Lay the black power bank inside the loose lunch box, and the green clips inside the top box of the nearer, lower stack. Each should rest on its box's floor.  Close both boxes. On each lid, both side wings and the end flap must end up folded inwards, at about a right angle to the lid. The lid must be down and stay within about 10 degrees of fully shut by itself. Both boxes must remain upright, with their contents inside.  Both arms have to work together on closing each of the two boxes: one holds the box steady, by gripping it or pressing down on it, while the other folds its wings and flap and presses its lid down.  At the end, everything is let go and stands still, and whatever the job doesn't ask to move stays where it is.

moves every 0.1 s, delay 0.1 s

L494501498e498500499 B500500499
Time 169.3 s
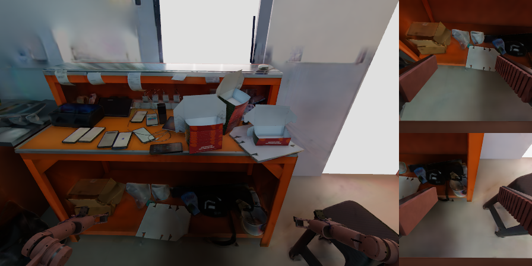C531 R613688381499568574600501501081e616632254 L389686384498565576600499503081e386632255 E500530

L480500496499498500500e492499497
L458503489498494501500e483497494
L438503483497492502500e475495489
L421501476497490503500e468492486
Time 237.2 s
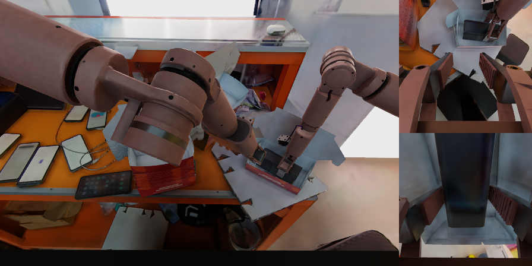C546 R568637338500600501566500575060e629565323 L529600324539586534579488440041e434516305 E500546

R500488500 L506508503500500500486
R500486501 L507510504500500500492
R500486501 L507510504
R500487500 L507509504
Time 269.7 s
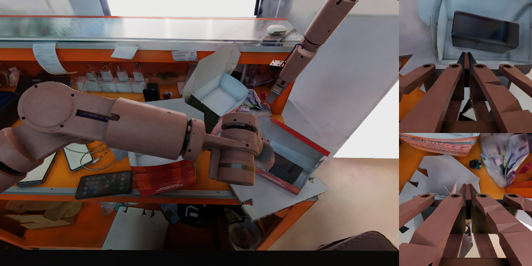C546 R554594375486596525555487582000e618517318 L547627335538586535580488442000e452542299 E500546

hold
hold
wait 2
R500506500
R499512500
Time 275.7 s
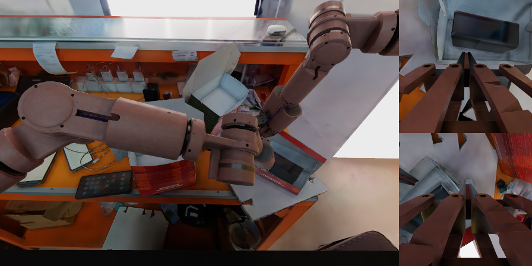C546 R545615356493594532475467591000e614521320 L547627335538586535580488442000e452542299 E500546

R496459506498508504500
R497455506499510504500
R499459504498510504500
R504475501498508505500e509497497
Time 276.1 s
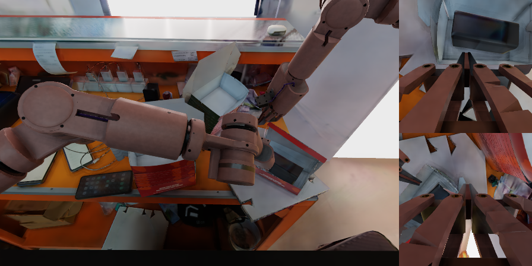C546 R545600358493595531488469594000e614516318 L547627335538586535580488442000e452542299 E500546

R510490498499507504500e516503499
R512495497498507504500
R512495497498508504500
R513496496498507504500
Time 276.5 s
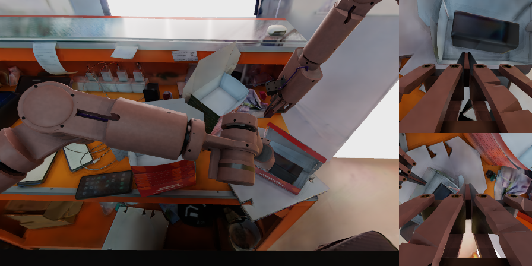C546 R549594357490595529501471596000e620516317 L547627335538586535580488442000e452542299 E500546

R513498495498506504500
R513498496498507503500
R513498496498507503500
R510498497499505503500
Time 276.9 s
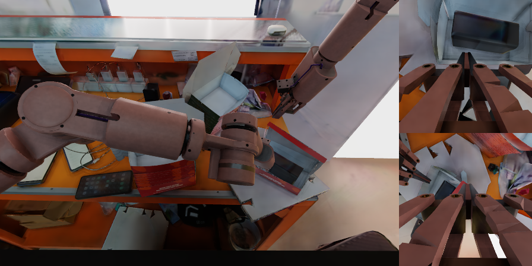C546 R554593355487595527513474596000e626516315 L547627335538586535580488442000e452542299 E500546

R510498497499505503500
R512498496498506503500
R513498496498506503500
R513499496498507503500
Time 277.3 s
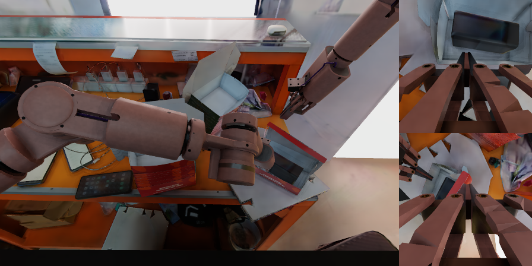C546 R559592354485595526522478595000e633516312 L547627335538586535580488442000e452542299 E500546

R509499498499505503500
R509502498499505503500
R512505496498506503500
R512506496498506503500
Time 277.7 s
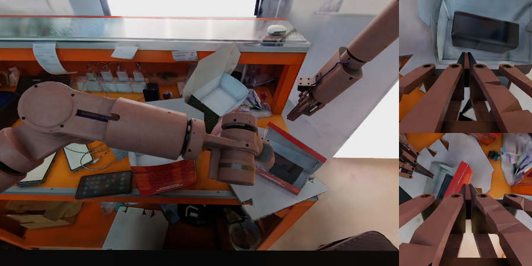C546 R564592352483595526531481593000e638517310 L547627335538586535580488442000e452542299 E500546

R512506497498507504500
R508504498498505503500
R508506498499504502500
R509509497499505503500
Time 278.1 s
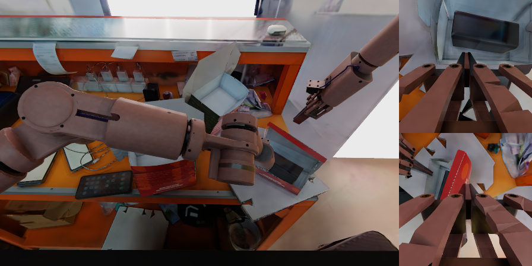C546 R568595351480595525540485591000e644519307 L547627335538586535580488442000e452542299 E500546

R510509497498506503500e513511496
R510509498498506503500e512511497
R509510497498506503500
R506507498499504501500
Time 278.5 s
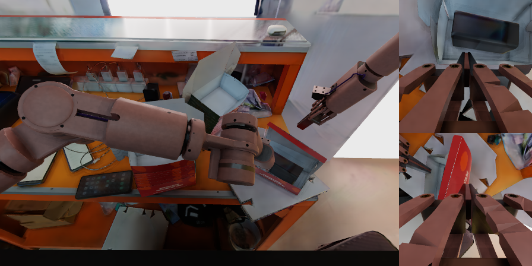C546 R572599350478595524548489587000e649522305 L547627335538586535580488442000e452542299 E500546

R504507497499503501500
R504510494499504503500
R505511493499505503500
R505511493498505502500
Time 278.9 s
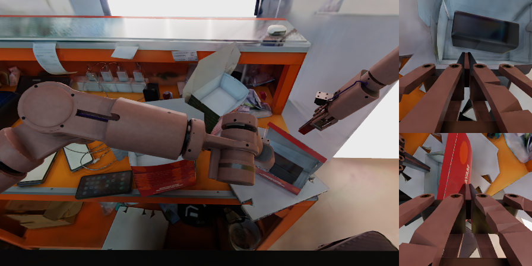C546 R574602348476594524553492584000e653524303 L547627335538586535580488442000e452542299 E500546

R503506496499503501500
R498504495
R494506491
R494507490
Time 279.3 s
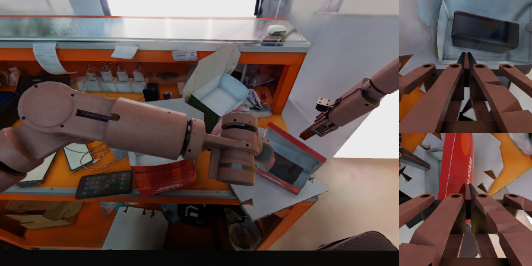C546 R574605345476594524557494582000e654525302 L547627335538586535580488442000e452542299 E500546

R494506490
R493506490
R494506491
R495508492
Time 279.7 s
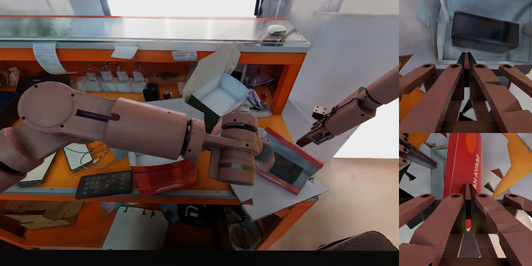C546 R571608341476594524557494582000e653525303 L547627335538586535580488442000e452542299 E500546

R495509493
R495508493
R496508493
R497507494
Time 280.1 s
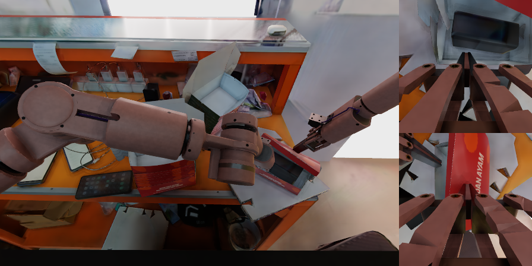C546 R569612338476594524557494582000e652525304 L547627335538586535580488442000e452542299 E500546

R497506495
R497506496e499506504
R497505496e499506504
R498503497
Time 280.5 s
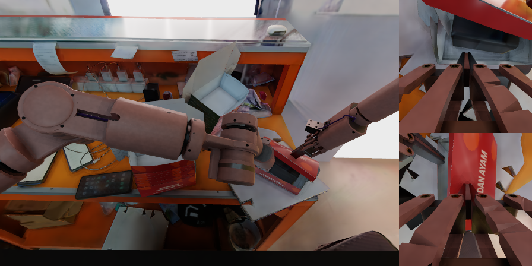C546 R568614336476594524557494582000e651526305 L547627335538586535580488442000e452542299 E500546

R499503498
R499505498
R499505498
R499504499
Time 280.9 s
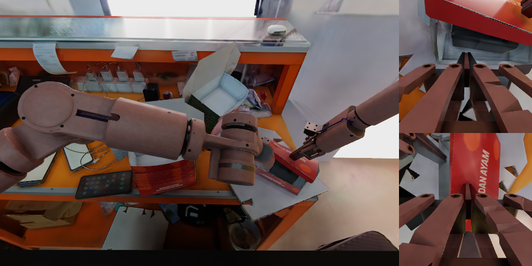C546 R567616335476594524557494582000e651527306 L547627335538586535580488442000e452542299 E500546

R499504499
R499504499
R500503499
R500502499
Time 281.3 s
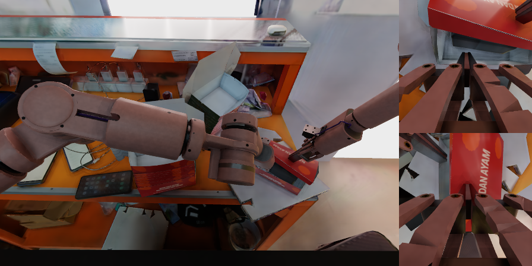C546 R567617335476594524557494582000e650527307 L547627335538586535580488442000e452542299 E500546

R499502499
R499503499
R500503499
R500502499
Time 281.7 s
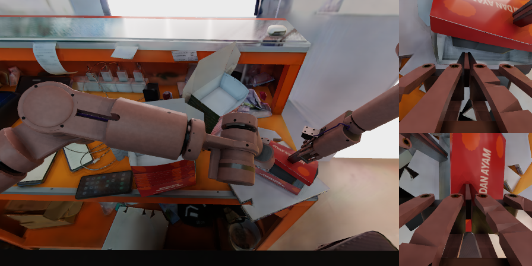C546 R567619335476594524557494582000e650527307 L547627335538586535580488442000e452542299 E500546

R499502499
R499502499
R500502499
R500502499
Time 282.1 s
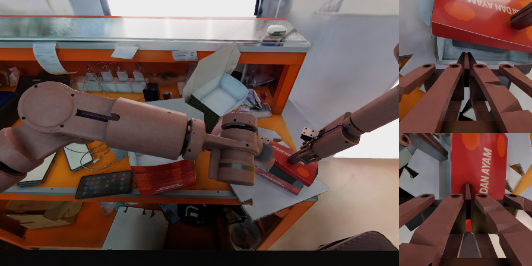C546 R566619334476594524557494582000e650528307 L547627335538586535580488442000e452542299 E500546

R500503499
R500503499
R499502499
hold
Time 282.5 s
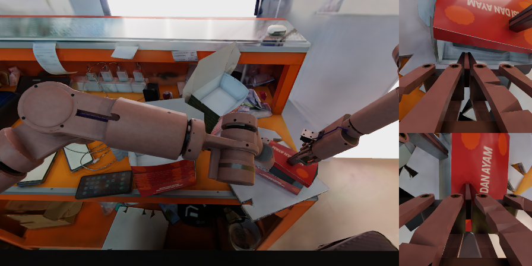C546 R566620334476594524557494582000e650528308 L547627335538586535580488442000e452542299 E500546

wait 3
R500501500
R500502500
R500502500
R500502500
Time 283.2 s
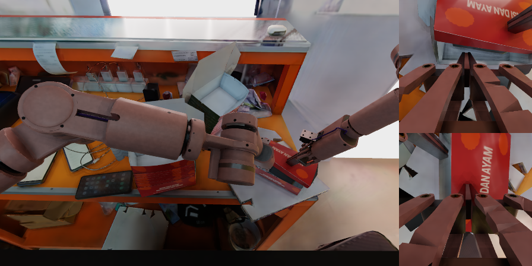C546 R566621334476594524557494582000e649528308 L547627335538586535580488442000e452542299 E500546

R500502500
R500503500
R500503500
hold
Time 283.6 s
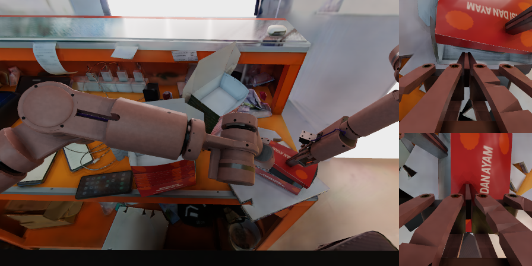C546 R566622334476594524557494582000e649529308 L547627335538586535580488442000e452542299 E500546

R500501500
R500502500
R500503500
R500503500
